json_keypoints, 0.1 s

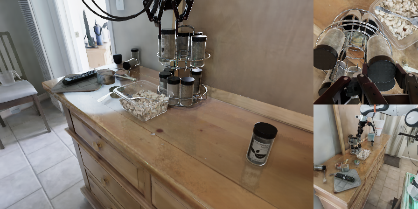R 715 -152 251, 18 15 -97, -74 68 -3, 45. Camera 283 -586 332, 58 66 -48, 75 -66 -2
{"arm": {"points": [693.2, -170.0, 367.4, 739.1, -173.5, 252.0, 691.3, -129.6, 249.9]}}

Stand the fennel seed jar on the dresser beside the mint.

{"arm": {"points": [693.6, -170.2, 383.0, 725.1, -160.0, 267.0, 707.1, -143.5, 266.2]}}
